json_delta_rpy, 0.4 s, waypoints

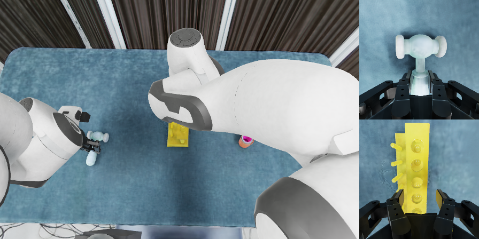R 501 26 116, -2 -1 -100, 7 -100 1, 54. L 337 344 28, -1 -19 -98, -5 -98 19, 25. Camera 137 -2 859, 38 5 -92, 10 -99 -1

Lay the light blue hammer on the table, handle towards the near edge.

{"right": {"position": {"x": 4.7, "y": 4.5, "z": -23.1}, "rotation": {"roll": 0.2, "pitch": -1.0, "yaw": -0.5}}, "left": {"position": {"x": -0.4, "y": -0.6, "z": -0.1}, "rotation": {"roll": -0.1, "pitch": 0.1, "yaw": -0.1}, "grip": 0.00}}
